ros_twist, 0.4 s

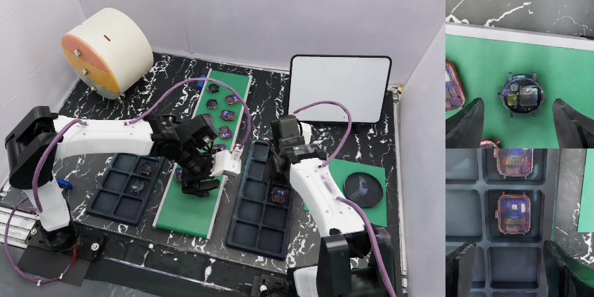R 264 -217 99, 49 -1 -87, 0 -100 1, 53. L 214 -13 71, 6 -48 -88, -99 -14 1, 54. Camera -192 -159 888, 54 13 -83, 23 -97 0

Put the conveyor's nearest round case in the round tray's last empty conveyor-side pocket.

right_twist: {linear: {x: 0.000, y: 0.000, z: 0.000}, angular: {x: 0.00, y: 0.00, z: 0.00}}
right_gripper: {position: 0.054}
left_twist: {linear: {x: -0.003, y: 0.001, z: -0.025}, angular: {x: 0.01, y: 0.00, z: 0.00}}
left_gripper: {position: 0.054}
